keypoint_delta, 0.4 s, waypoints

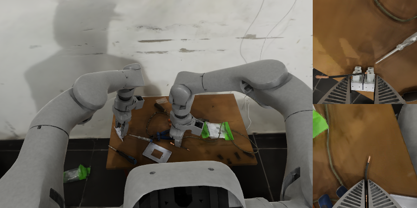R 79 903 544, 0 100 1, -35 1 -94, 3. L -204 881 616, -22 97 -4, 53 8 -84, 47. Camera 917, -2 75 67, 100 3 0

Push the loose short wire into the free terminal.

R489434517495499497496499506 L490457488538501570584509497
